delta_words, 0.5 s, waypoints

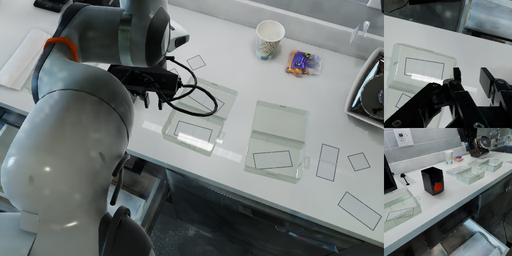R -95 749 450, -1 98 -18, -99 1 14, 27. Camera 962, 0 89 45, 100 0 0

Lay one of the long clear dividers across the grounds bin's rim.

R right 99 down 132 away 21 tipaway 10 cw 9 tipright 1 close 2
